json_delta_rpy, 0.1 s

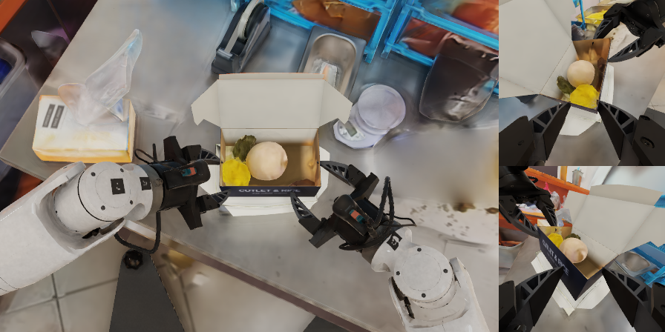R 406 -102 131, 61 71 -35, 79 -57 23, 66. L 391 51 140, 44 -57 -70, -88 -44 -19, 55. Camera 110 -39 1028, 33 5 -94, 14 -99 0

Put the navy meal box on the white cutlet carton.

{"right": {"position": {"x": -0.2, "y": -0.1, "z": -4.5}, "rotation": {"roll": 0.0, "pitch": -0.3, "yaw": 0.3}, "grip": 0.71}, "left": {"position": {"x": 0.2, "y": 0.2, "z": -4.9}, "rotation": {"roll": 0.1, "pitch": 0.0, "yaw": -0.1}, "grip": 0.60}}
